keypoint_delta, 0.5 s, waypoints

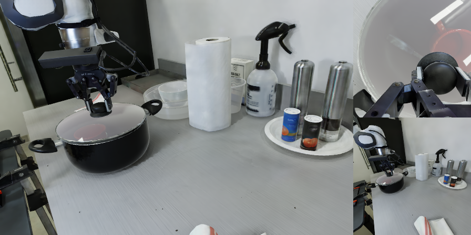R -238 234 592, 0 100 0, -100 0 8, 46. Camera 384, -4 43 90, 100 10 0

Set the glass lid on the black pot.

R508500503459500502538499496
